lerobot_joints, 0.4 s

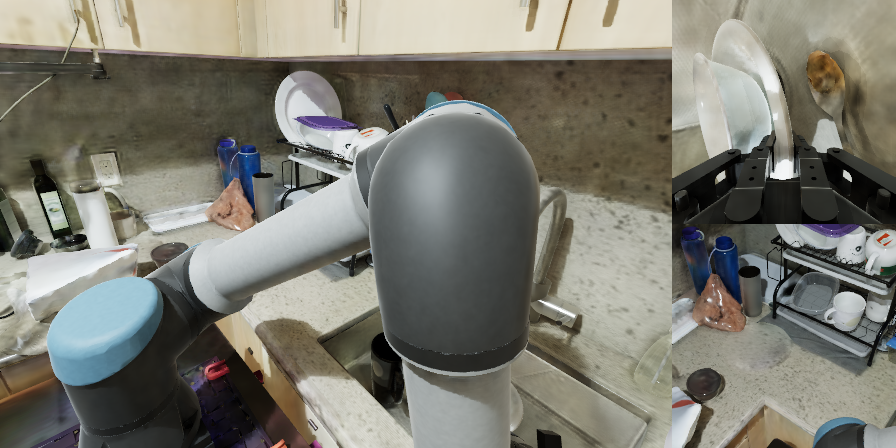R joints -243 -34 112 -152 -43 -20, 502 -294 48, 57 49 -66, -50 -43 -75, 10. Camera -14 -401 700, 62 66 -42, 73 -68 3
{"j1.pos": -243.1, "j2.pos": -34.3, "j3.pos": 111.6, "j4.pos": -151.9, "j5.pos": -43.0, "j6.pos": -20.4, "grip.pos": 12}

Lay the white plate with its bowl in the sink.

{"j1.pos": -243.5, "j2.pos": -34.8, "j3.pos": 111.8, "j4.pos": -152.1, "j5.pos": -44.6, "j6.pos": -20.4, "grip.pos": 35}
